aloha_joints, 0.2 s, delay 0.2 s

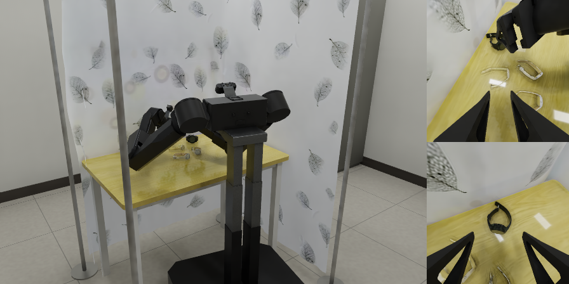R joints -42 -12 35 -73 8 -45 78, 701 -2 107, 71 -12 -70, -17 -99 -1, 84. L joints 40 -33 -26 94 59 -23 -76, 616 161 136, 41 -53 -75, -80 -61 0, 36. Torso joints 120. Base. Camera -1327 671 794, 87 -35 -34, -37 -93 0
[0.699, -0.577, -0.459, 1.641, 1.027, -0.402, -1.334, 0.36, -0.738, -0.201, 0.603, -1.270, 0.142, -0.783, 1.353, 0.84, 0.120, 0.000, 0.000, 0.000]

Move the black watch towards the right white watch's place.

[0.699, -0.577, -0.459, 1.641, 1.027, -0.402, -1.334, 0.36, -0.740, -0.202, 0.603, -1.258, 0.142, -0.801, 1.353, 0.84, 0.120, 0.002, 0.001, 0.000]
